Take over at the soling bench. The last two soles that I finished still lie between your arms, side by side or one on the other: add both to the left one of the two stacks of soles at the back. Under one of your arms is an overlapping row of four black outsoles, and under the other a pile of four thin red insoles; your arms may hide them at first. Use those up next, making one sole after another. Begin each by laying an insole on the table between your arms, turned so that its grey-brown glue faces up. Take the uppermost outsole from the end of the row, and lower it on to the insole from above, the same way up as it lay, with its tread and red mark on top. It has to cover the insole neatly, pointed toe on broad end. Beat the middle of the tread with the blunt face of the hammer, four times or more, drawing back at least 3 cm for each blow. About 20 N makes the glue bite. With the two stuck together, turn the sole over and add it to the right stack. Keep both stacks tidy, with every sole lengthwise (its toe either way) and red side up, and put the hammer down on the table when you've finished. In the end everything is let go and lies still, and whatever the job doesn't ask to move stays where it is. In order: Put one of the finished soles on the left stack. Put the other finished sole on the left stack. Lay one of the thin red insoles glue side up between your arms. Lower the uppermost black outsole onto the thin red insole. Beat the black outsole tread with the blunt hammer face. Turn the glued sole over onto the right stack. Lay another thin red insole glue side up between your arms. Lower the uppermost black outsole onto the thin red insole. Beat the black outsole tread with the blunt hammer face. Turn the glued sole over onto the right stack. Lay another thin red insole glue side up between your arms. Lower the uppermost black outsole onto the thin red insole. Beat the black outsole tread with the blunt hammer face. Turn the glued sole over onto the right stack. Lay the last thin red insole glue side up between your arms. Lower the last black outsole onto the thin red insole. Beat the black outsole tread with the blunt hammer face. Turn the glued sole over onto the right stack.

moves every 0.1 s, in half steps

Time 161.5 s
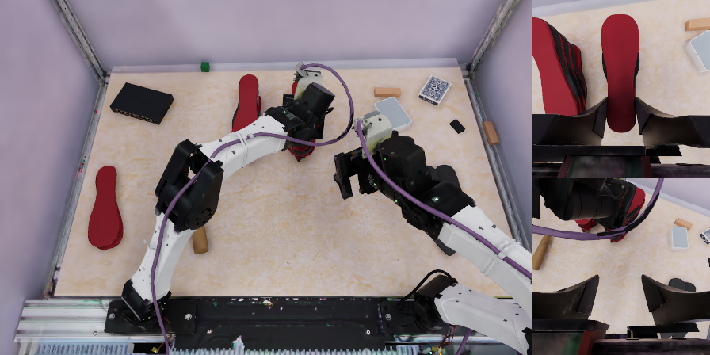C561 R538691364464553577591501542087 L514715409510564576599502486054

L508518509
L508514509
L506516506
L505518504
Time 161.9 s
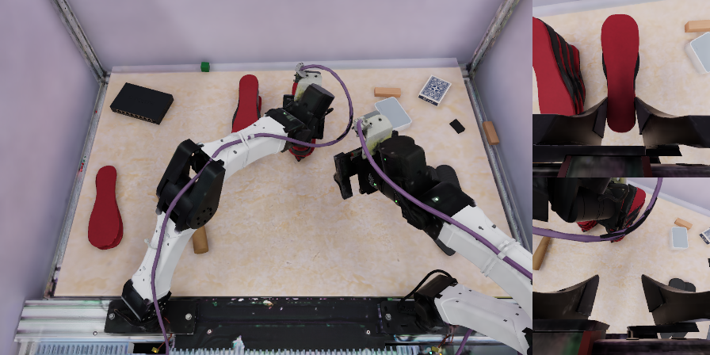C561 R538691364464553577591501542087 L514716410510563577599500486054

L504516502
L504514502
L503514501
L503514501
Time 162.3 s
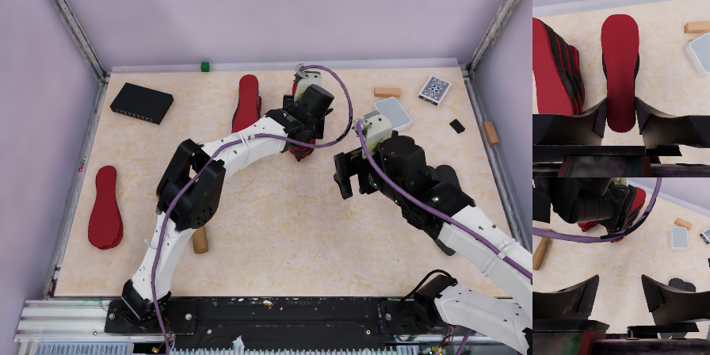C561 R538691364464553577591501542087 L514716410511563577599500486054

L503512501
L503514501
L502512499
L502510499
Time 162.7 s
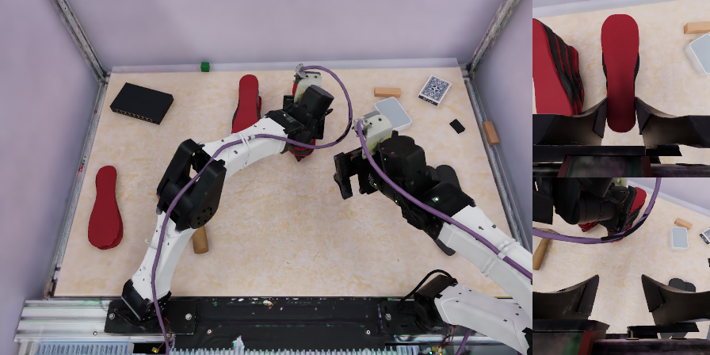C561 R538691364464553577591501542087 L514717411511562578599500486054

L501508497
L501508497
L501506497
L501506497
L499504498
L501504497
L499504498
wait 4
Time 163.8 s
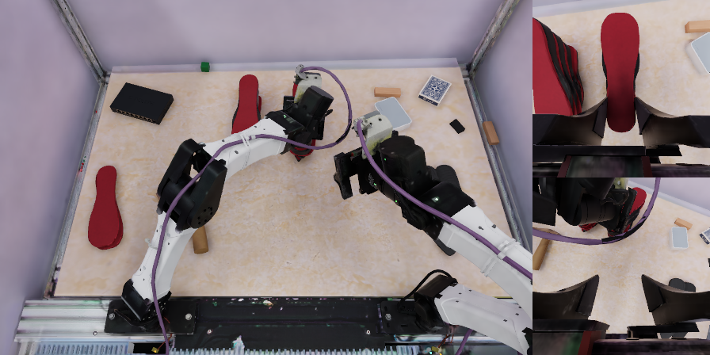C561 R538691364464553577591501542087 L514718411511562578599500486054

L501500497498502501530
L501500497498502501530
L499500498499500503526
L497496499
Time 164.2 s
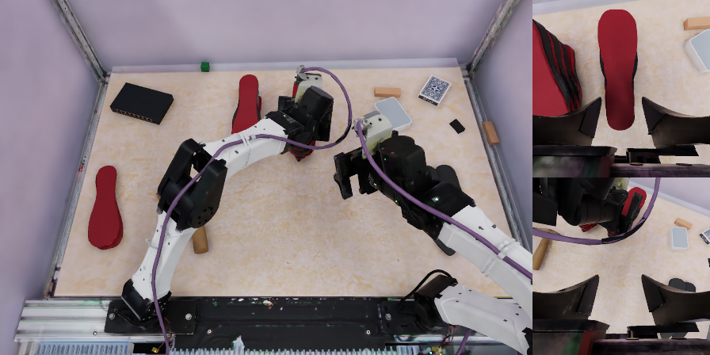C561 R538691364464553577591501542087 L515719410513563576599499484082

L496496501
L496494501
L497492502
L498480501
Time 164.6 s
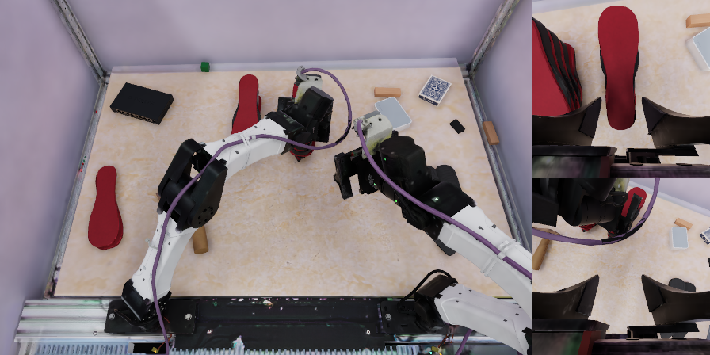C561 R538691364464553577591501542087 L514719410512564576599500484082

L500468500
L501436497
L504402495
L496382491507498496500
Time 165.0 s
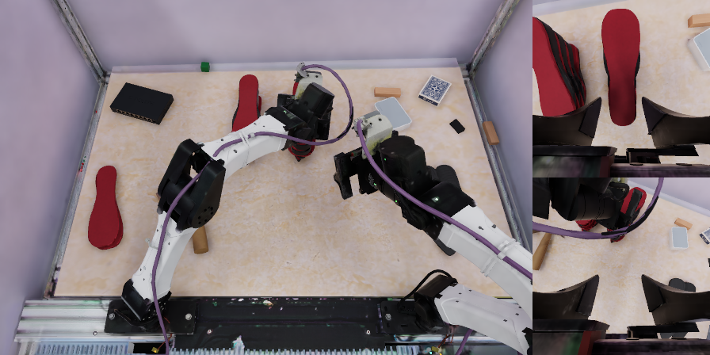C561 R538691364464553577591501542087 L514715410510565575599502485082

L484374482506498494500
L442394469504496495500
L413404461506494494500
L372432454505490492500
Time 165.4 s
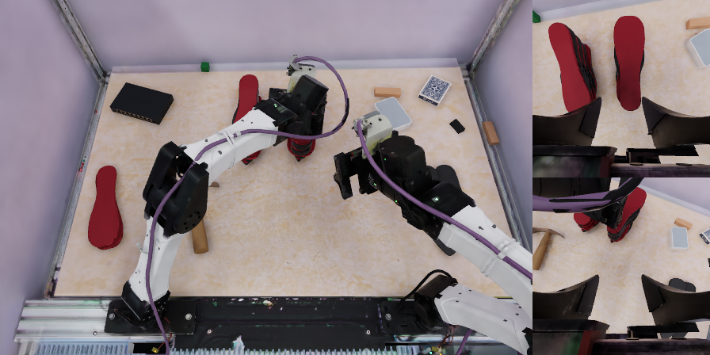C561 R538691364464553577591501542087 L505706404508566574599504486082

L347462456505488492500
L342484462505488492500
L350492464505490490500
L360490465507494488500
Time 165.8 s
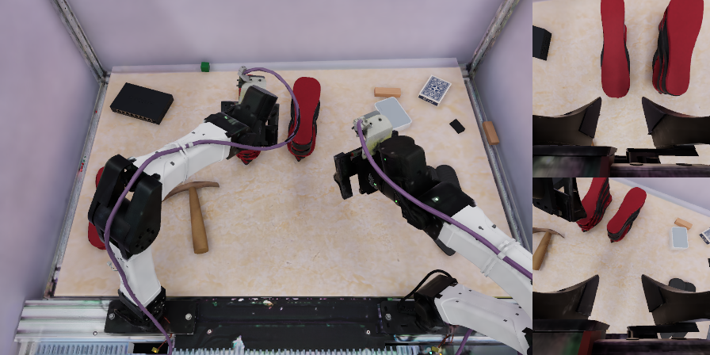C561 R538691364464553577591501542087 L477708396499569572600506496082

L362488464508496487500
L362488464510496489500
L362492464510496489500
L364496464509498492500
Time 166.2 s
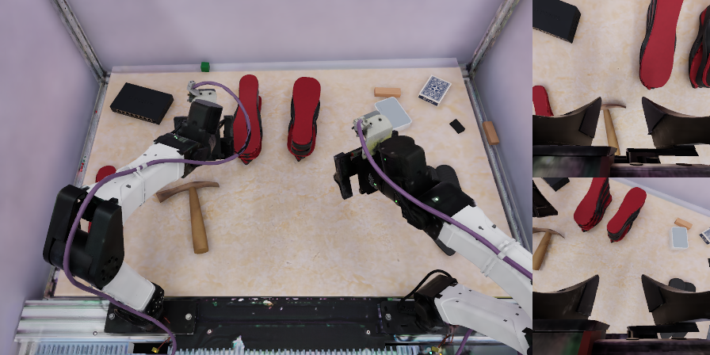C561 R538691364464553577591501542087 L451710389495570572600504503082

L363502462509500492500
L363506462507500493500
L363506462507502493500
L366508463506504494500
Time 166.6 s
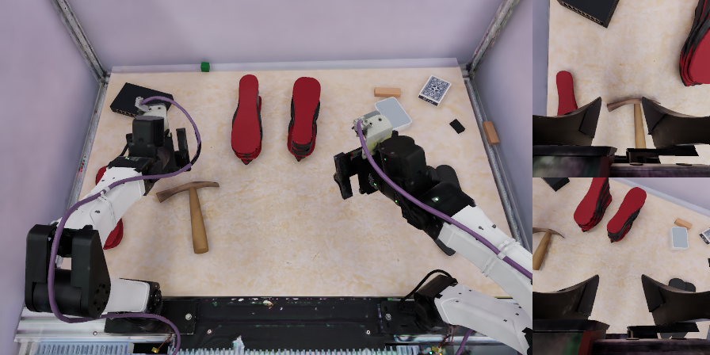C561 R538691364464553577591501542087 L427713382489570570599504512082

L369510464507506496500
L371512463507508496500
L371512463508508497500
L374512465508510497500
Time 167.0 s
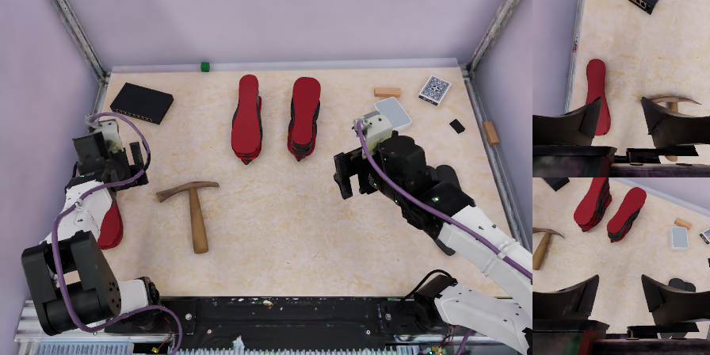C561 R538691364464553577591501542087 L398717373483572567598503521082

L378514470509512499500
L414532482508516497500
L449546495508518497500
L488538510511520498500
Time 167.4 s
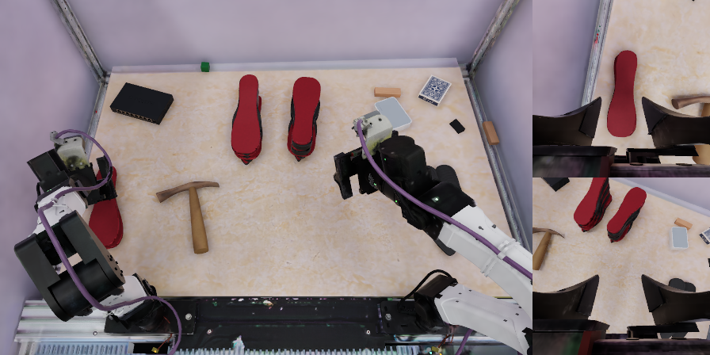C561 R538691364464553577591501542087 L381722367482574565597502524082

L506532517512518500500
L509514518513514501500
L509502518513510501500
L510494515512508500500
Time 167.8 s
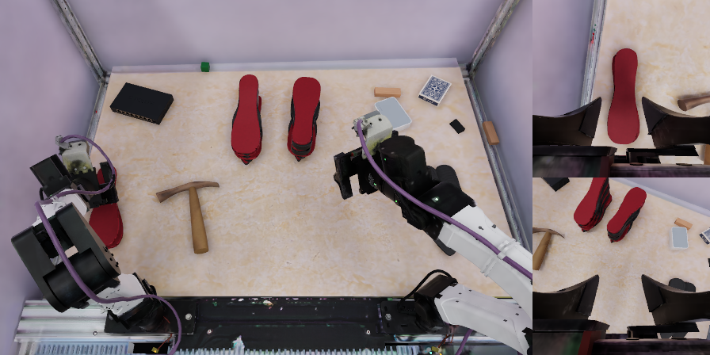C561 R538691364464553577591501542087 L381727367485573567598503519082

L510494512511508498500
L512496511509508496500
L513496508509506496500
L512496507508506497500
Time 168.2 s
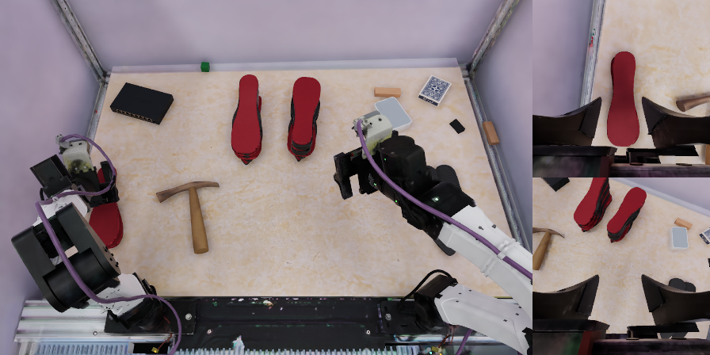C561 R538691364464553577591501542087 L382727369487571569599502517082

L508498505505504497500
L502494503
L499494503
L498496501
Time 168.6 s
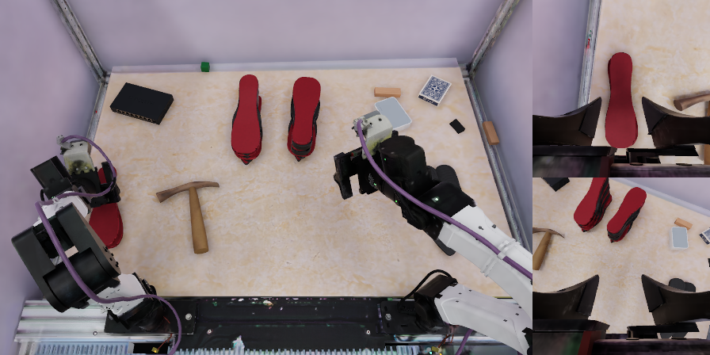C561 R538691364464553577591501542087 L382727369489570570599500515082

L498496501
L497496499
L497496499
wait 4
L498508501
L498518501
L498520501
L498528501498502501500
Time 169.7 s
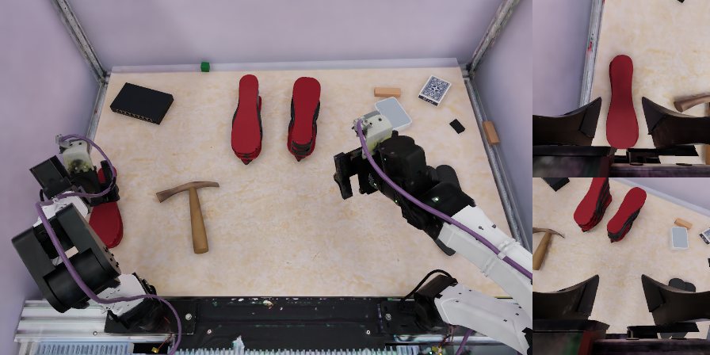C561 R538691364464553577591501542087 L382726370488569572599501516082

L501536497
L502542496
L504542495
L502538496
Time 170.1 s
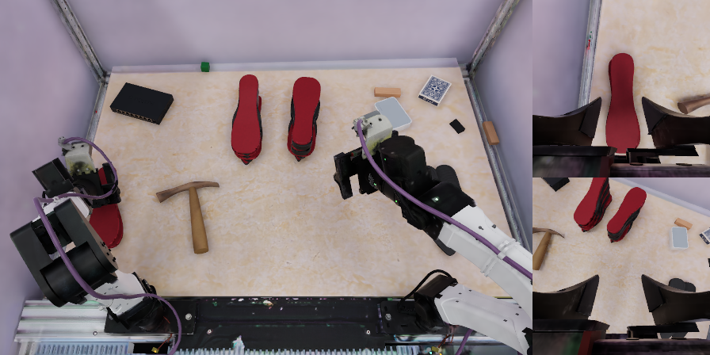C561 R538691364464553577591501542087 L382729370488569571599501515082

L502534496497504499500
L502530496
L502528496
L505524497
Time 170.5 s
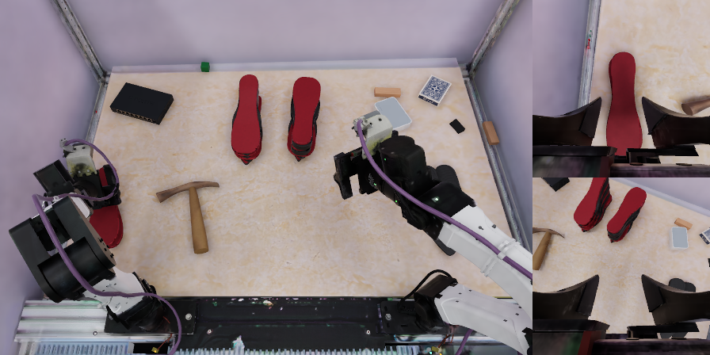C561 R538691364464553577591501542087 L381731370488569571599502514082

L507522496
L508522495
L508522495
L508522495
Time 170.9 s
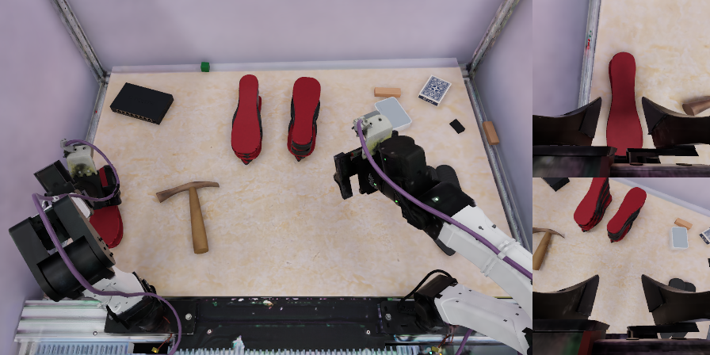C561 R538691364464553577591501542087 L381732370488569571599502514082

L508520495
L505512497
hold
hold
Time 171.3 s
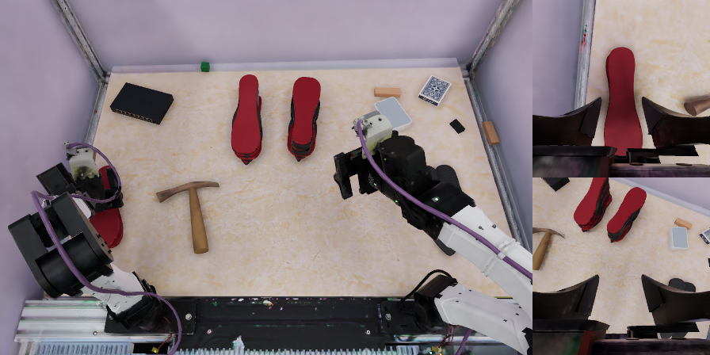C561 R538691364464553577591501542087 L382734369490570571599501513082

hold
hold
hold
L500500500500500500460
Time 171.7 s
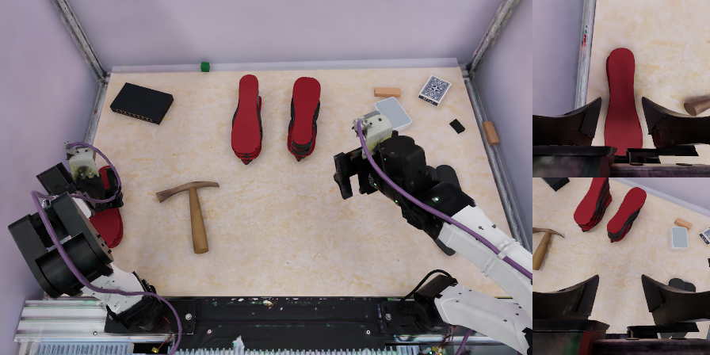C561 R538691364464553577591501542087 L382733369490570571599501513077

L500500500500500500460
L500500500500500500460
L500500500500500500476
L500498500500500500476
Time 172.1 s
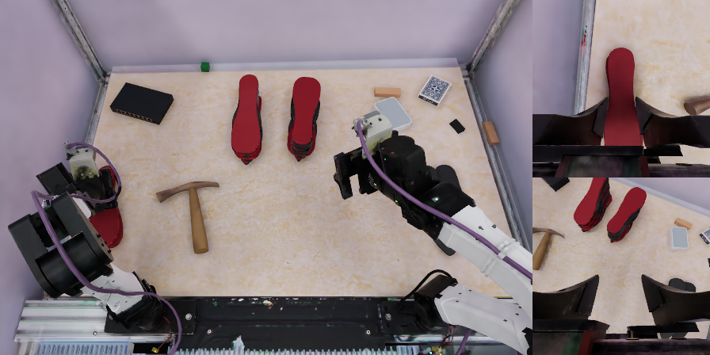C561 R538691364464553577591501542087 L382734369490570571599501513055

L500500500500500500476
L500488500
L500476500
L500444500
L500412500
R497500499500502507500 L509386503502500496490
R496500501497502514500 L520372506505500492490
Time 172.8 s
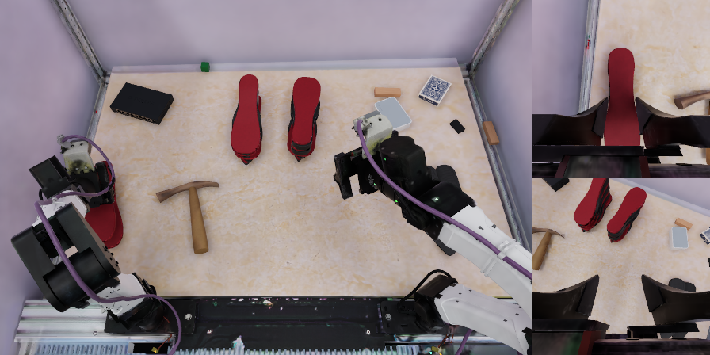C561 R538691364464553577591501542087 L382724369490570571599501513055

R488500500490504533500 L564394496503502475490
R483498499485506550500 L604420485499502458490
R476498499480506568500 L645444477498504442490
R468500495478506576500 L670450475500504431490
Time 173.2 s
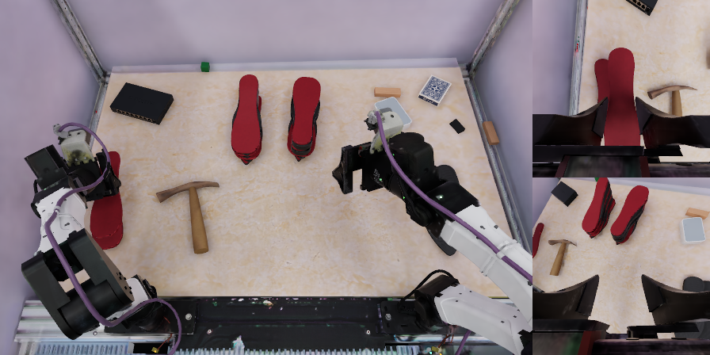C561 R537691364457550575590523536087 L395713368502569572598486511055

R462498493475504583500 L678448477502504427490
R457490492477502586500 L683454474502502422490
R455484493478502588500 L686464467498502420490
R455480493480502590500 L685468465495502420490
